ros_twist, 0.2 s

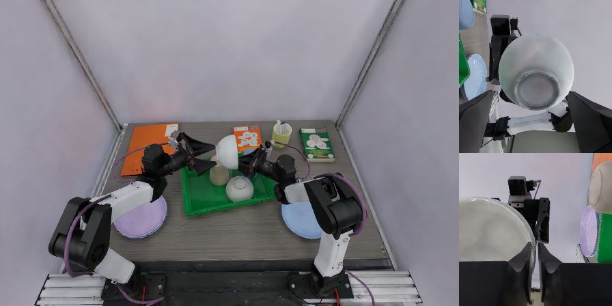R 370 -26 208, 48 87 9, 0 11 -99, 6. L 360 47 259, 52 -86 0, 0 0 100, 85. Camera -126 -23 882, 62 1 -78, 0 -100 -2

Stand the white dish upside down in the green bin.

right_twist: {linear: {x: -0.002, y: 0.001, z: 0.000}, angular: {x: 0.00, y: 0.00, z: 0.00}}
right_gripper: {position: 0.000}
left_twist: {linear: {x: 0.003, y: -0.010, z: 0.000}, angular: {x: 0.00, y: 0.02, z: -0.02}}
left_gripper: {position: 0.079}
